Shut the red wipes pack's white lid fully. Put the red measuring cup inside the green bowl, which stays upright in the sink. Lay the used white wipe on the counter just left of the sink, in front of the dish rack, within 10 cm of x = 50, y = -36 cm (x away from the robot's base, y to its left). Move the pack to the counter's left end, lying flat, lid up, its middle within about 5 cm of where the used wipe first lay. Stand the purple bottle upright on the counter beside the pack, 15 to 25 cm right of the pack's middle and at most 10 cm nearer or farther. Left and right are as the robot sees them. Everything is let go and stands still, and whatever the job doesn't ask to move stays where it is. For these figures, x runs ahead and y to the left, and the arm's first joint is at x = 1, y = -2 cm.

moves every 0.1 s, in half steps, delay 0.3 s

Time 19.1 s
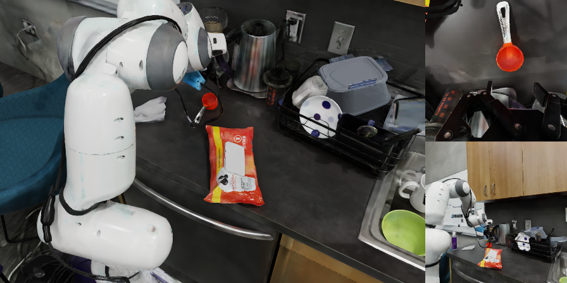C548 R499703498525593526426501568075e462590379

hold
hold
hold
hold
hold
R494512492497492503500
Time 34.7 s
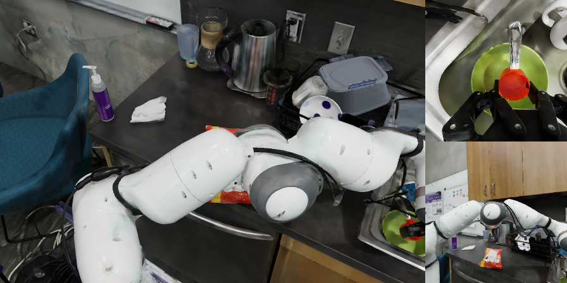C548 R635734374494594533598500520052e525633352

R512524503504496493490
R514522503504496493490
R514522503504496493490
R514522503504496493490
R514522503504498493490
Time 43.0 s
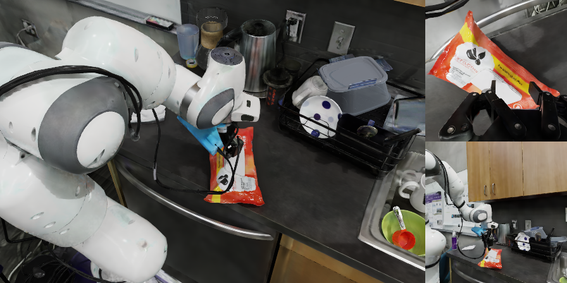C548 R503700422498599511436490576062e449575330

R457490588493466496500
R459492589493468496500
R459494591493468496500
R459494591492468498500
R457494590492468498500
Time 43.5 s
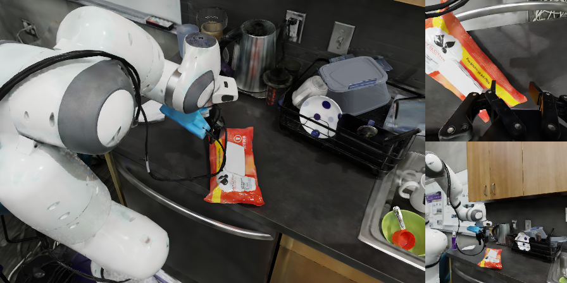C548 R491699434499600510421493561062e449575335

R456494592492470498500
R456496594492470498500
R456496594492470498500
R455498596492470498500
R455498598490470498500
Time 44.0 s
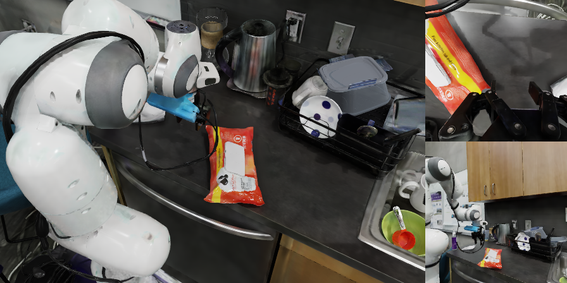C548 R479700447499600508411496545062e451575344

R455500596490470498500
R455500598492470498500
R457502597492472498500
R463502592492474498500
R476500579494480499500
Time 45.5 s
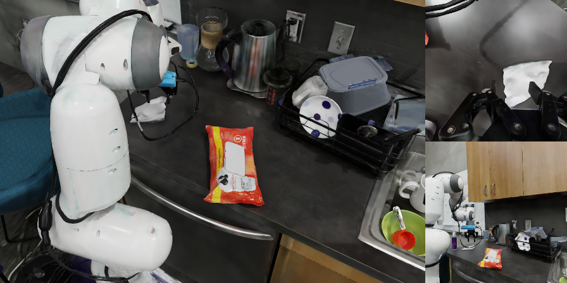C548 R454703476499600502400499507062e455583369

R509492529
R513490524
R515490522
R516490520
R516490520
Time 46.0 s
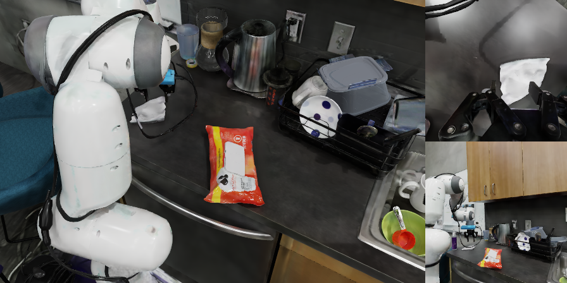C548 R452703479499600502400499504062e455584371

R514492520
R511494515
R508496510
R507498504
R506500500
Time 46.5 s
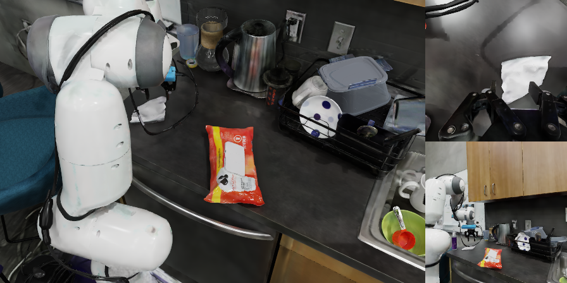C548 R453702480500600500400500503062e455585372

R503500497
hold
hold
hold
hold
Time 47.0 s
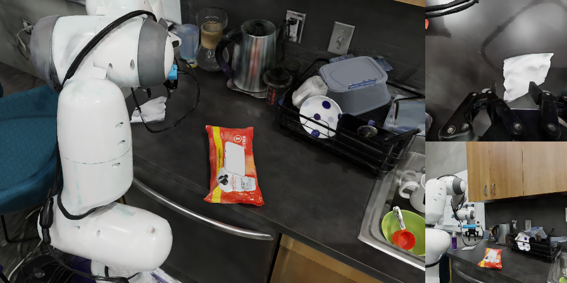C548 R455702482500600500400500503062e456586374

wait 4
R499518496
R499536496
R499560498500498500500
R499576504
R500584508
R501584511
R503568513
R503552513
R501540513
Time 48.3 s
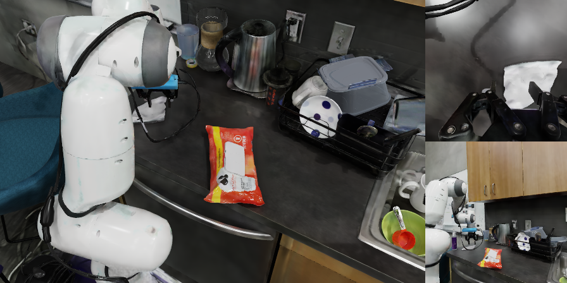C548 R454712480500600498400500502062e457588377

R501532513
R499522512
R499516512
R500514510
R500514510
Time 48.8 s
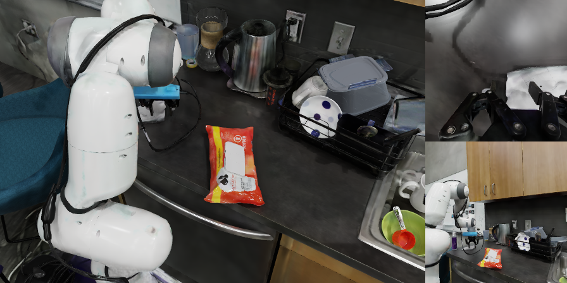C548 R455721480499600498400499502062e458591381

R500514510504502499460
R500514510504502499460
R500514508504502499460
R505516505502502499460
R512516503500502498460
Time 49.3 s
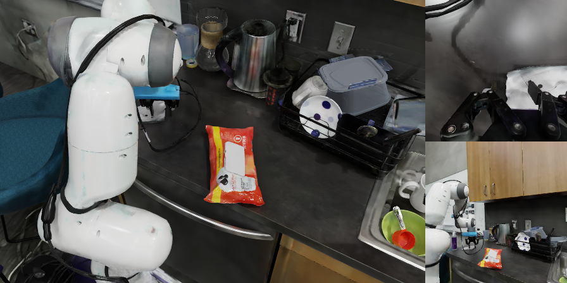C548 R454721480499600499400499502055e458591381

R513516499500500500469
R505518497500500500478
R497518497500500502487
R492518498500498502491
R492516498498500501491
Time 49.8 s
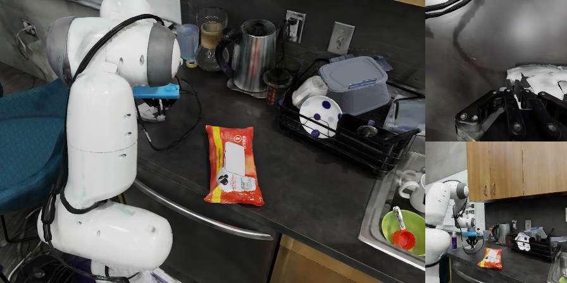C548 R455720481500600500400500503011e458591381

R492516498498498501491
R490514498
R490514498
R490514498
R490514498
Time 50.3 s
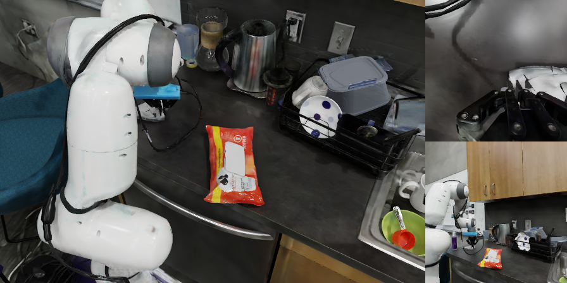C548 R456721481501600501400501503009e458591381

R490492500
R488470499
R488442499
R485414501
R486388499
R486370497
R489364493
R490364491
R490374489
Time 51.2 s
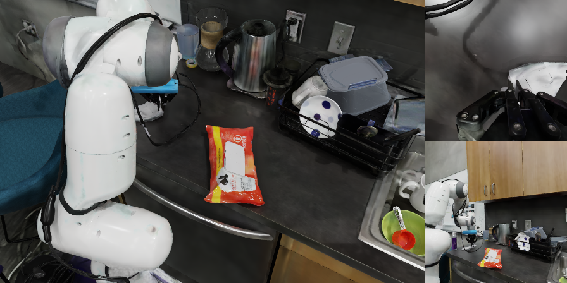C548 R454714482501600500400501502009e457589379

R490386489
R490416489
R492442490499496506491
R492462490499496506491
R493470488497496505491
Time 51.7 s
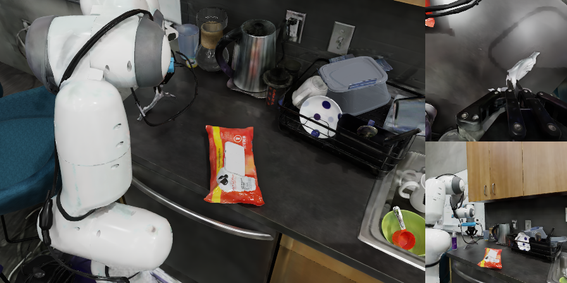C548 R454696483502600501400502504009e455585372

R495472488497496503491
R495472488497496503491
R496472493
R497476495
R499486496
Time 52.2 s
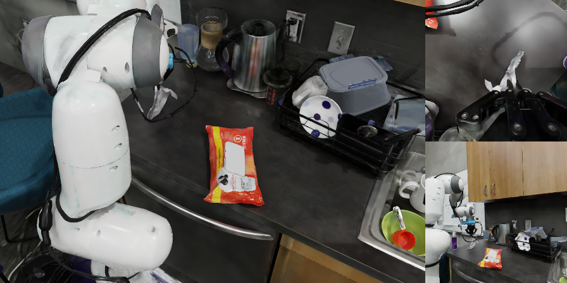C548 R453693483501600500400501504009e454584370

R500496498
hold
R504506501
R504506501
R502506500
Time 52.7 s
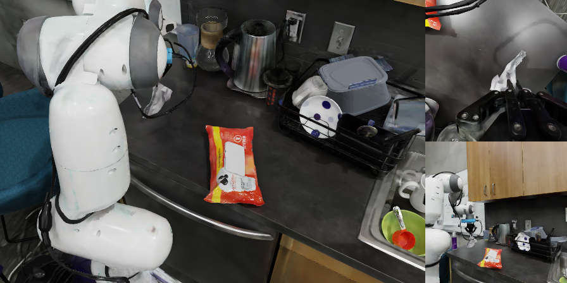C548 R452689482500600500400500502009e454583368

R500506500
R498506500
R498506501
R500506502
R500504502
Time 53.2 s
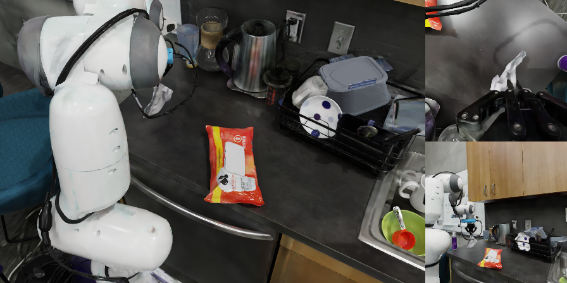C548 R453689482500600500400500502009e454583368

hold
hold
hold
hold
hold
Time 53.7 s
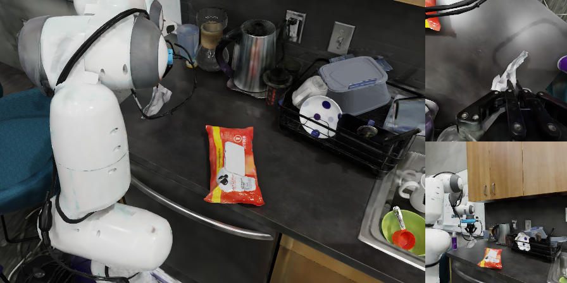C548 R452690481500600499400500502009e454583369

hold
hold
hold
hold
hold
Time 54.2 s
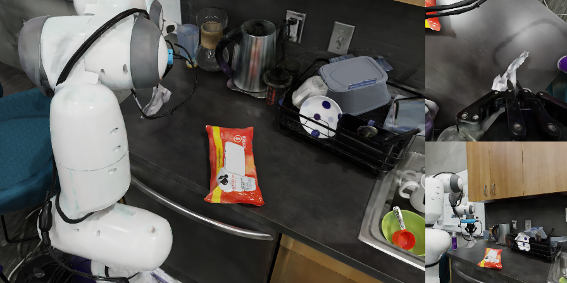C548 R452690481500600499400500502009e454583369

hold
hold
hold
hold
hold
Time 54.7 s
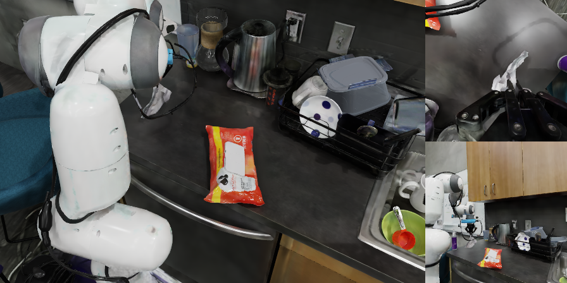C548 R452690482500600500400500502009e454583369

hold
hold
hold
hold
hold
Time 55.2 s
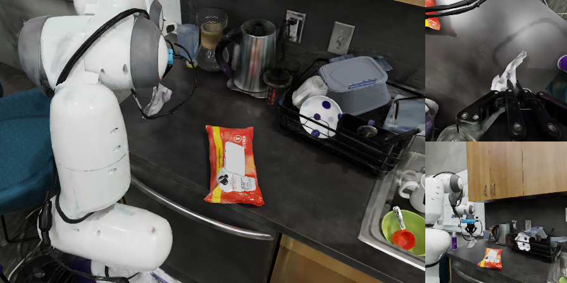C548 R452690482500600500400500502009e454583369

hold
hold
hold
hold
hold
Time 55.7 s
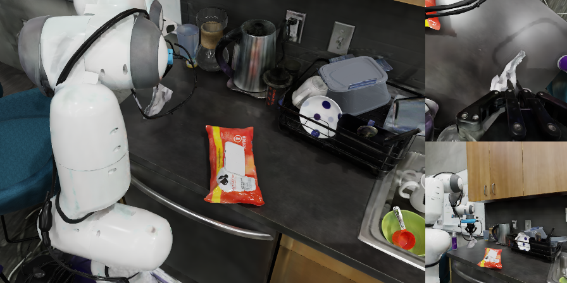C548 R452690482500600500400500502009e454583369

hold
hold
hold
hold
hold
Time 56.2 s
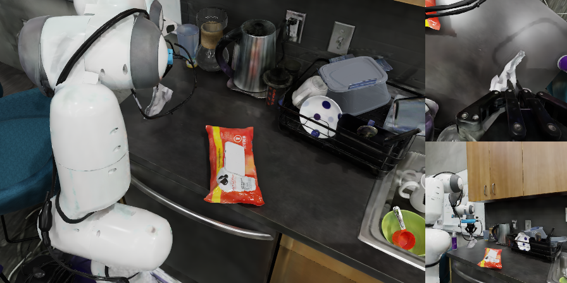C548 R452690482500600500400500502009e454583369

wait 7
R519492488500502500492
R538486479500504500492
R563476464500508500492
R578468451500510502492
R583462440500510502492
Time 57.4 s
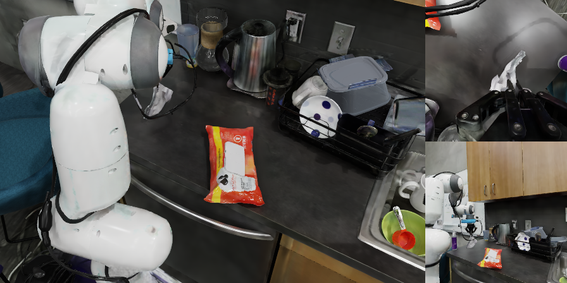C548 R453690482500600500400500503009e454583368

R580460433500508502492
R576460428499506504492
R572462425499506506492
R570464425497506505492
R570466425497506505492
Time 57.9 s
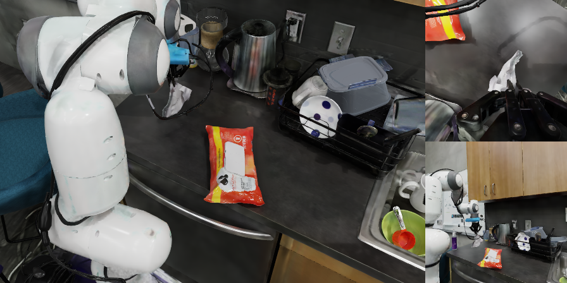C548 R468686477502600501401502511009e455581363

R570468427499506506492
R567470428499506506492
R567474428498506508492
R567474428498506508492
R567478428498506508492
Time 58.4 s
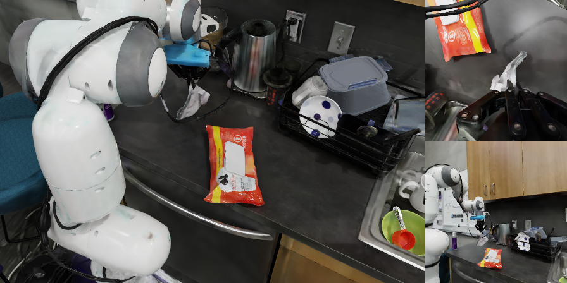C548 R484680468503600501402503519009e456578356

R567480430499506506492
R565482430500508506492
R564484432500508506492
R565488430500508508492
R564490432500508508492
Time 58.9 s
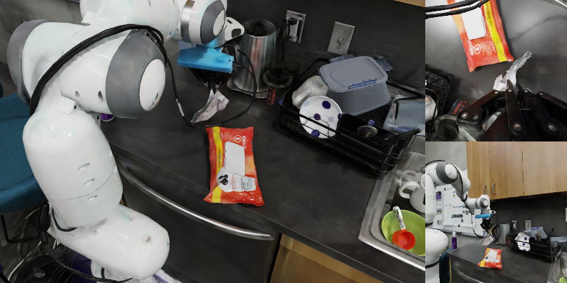C548 R500677458503600500404503527009e456577351

R564496432500508508492
R562498433500508508492
R560502433500510506492
R562502435500510506492
R562504435502510507492
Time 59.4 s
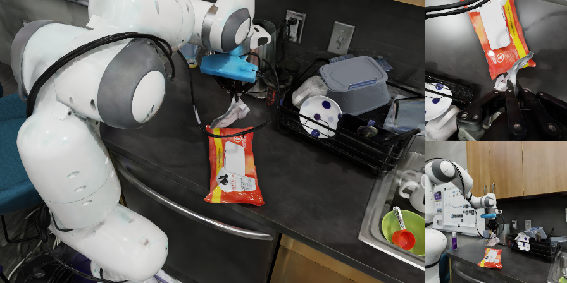C548 R516677448503600500407503536009e458576347

R563506437503510505492
R565510438503510505492
R564512440503510505492
R566516442503512503492
R569518445503512503492
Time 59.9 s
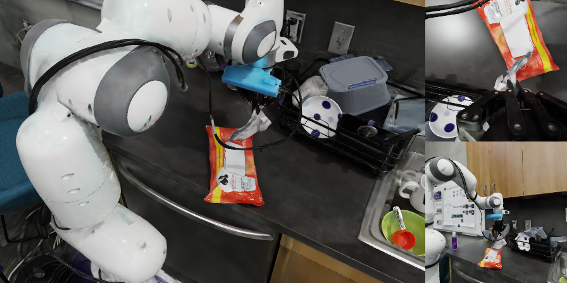C548 R530678437502600499411502545009e460576346

R571524448503512503492
R571526448503512503492
R573530448503514503492
R572530450503514503492
R572530450503514503492
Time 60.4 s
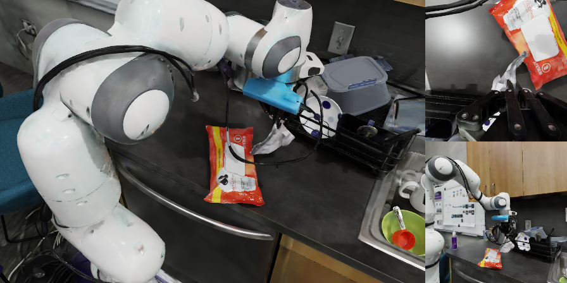C548 R544681425501600498417502556009e462577345

R574530452505516503492
R574530452505514503492
R575530455505512503492
R575534455503510503492
R575536455503506503492
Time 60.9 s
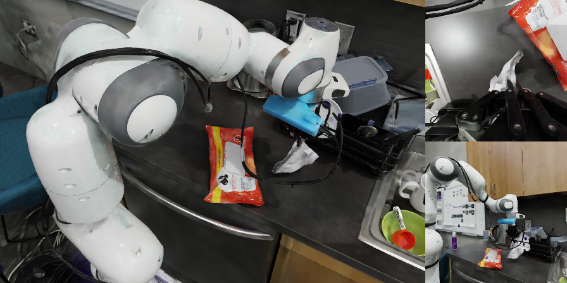C548 R557687414502600498425502566009e467578346

R573540454503502503492
R573544454505500503492
R571548456505498503492
R569550455503496503492
R562554458503494503492
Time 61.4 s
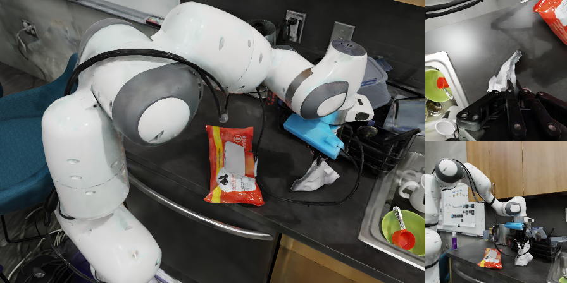C548 R569693403501600498431502572009e473580349

R559558463503494503492
R553560468503494503492
R550560473503494503492
R537544484503494503492
R532540489503496503492
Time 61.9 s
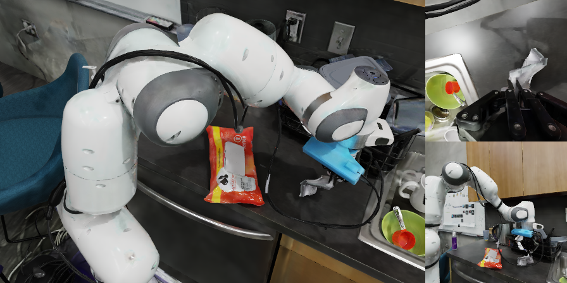C548 R579702393501600498431502572009e480583352

R528536495504496501492
R526532494506496501492
R524526496506494501492
R522522495504494501492
R519520499504494501492
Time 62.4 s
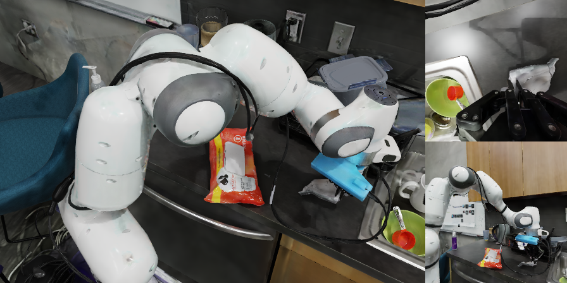C548 R584711389500600498431502572009e486587355

R516518500504496501492
R516520500504496501492
R517520498506496501492
R517520498506496501492
R516514500506496501492
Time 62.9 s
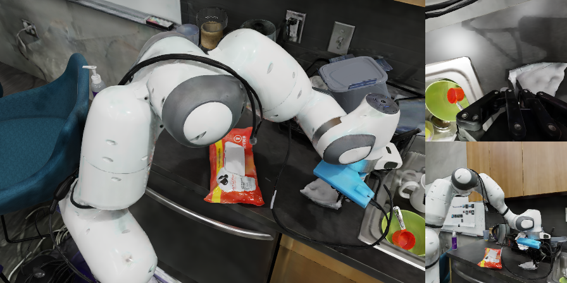C548 R586715387500600498431502572009e489589356

R514508501504494501492
R513504505504494501537
R511502507504494501537
R511502507504496501536
R509502506504496501526
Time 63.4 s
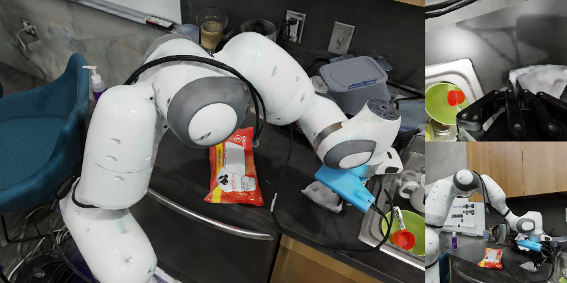C548 R587718386500600498431501572009e490590357

R507502504504496501517
R506502501504498501509
hold
hold
hold
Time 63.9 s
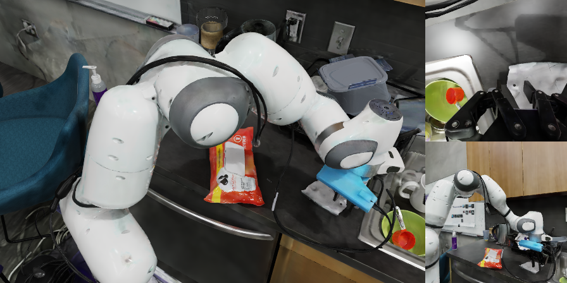C548 R588718387500600499430500571045e491590357

R497498503
R495498503
hold
hold
hold
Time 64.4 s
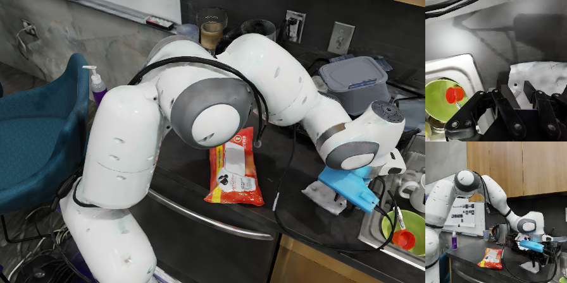C548 R588718387500600500429500571046e491591357

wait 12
R498476500500506500500
R498456500500512500500
R494432500500520500500
R489414501498524500500
R470422511496528501505
R452436521496530501505
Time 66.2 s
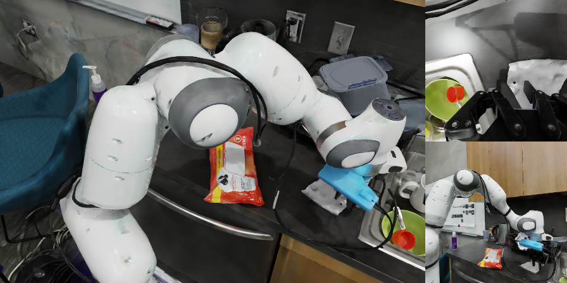C548 R588715388500600501432499573046e490590356

R433464531494530500509
R421488534494528500505
R416502533494526500509
R416506531494526499505
R420506532495526497510
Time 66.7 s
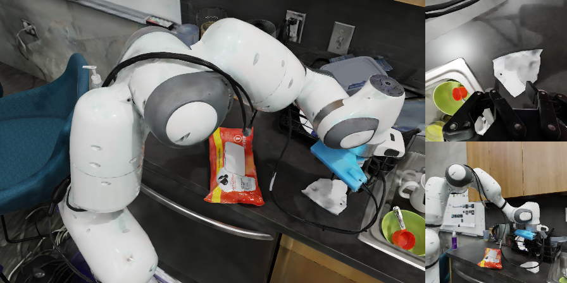C548 R582703393499600503446497584054e482584353

R423504535497526495505
R423502536497526495510
R424500539498526493500
R424500539498526493510
R424500541498526493506
